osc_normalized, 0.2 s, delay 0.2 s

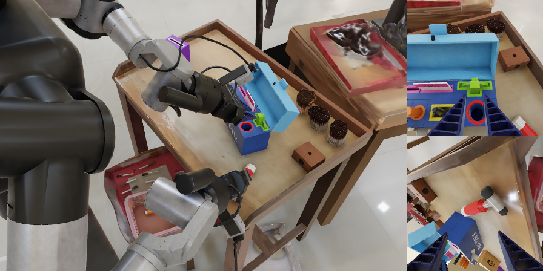R 322 -224 80, 68 15 -72, -70 45 -56, 71. L 477 -116 135, 75 -28 -60, -35 -94 1, 27. Camera -23 -537 853, 39 48 -79, 78 -63 0

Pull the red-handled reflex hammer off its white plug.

[-0.042, -0.013, -0.059, 0.243, 0.185, -0.321, -0.39, 0.000, 0.000, 0.000, 0.000, 0.000, 0.000, 0.47]
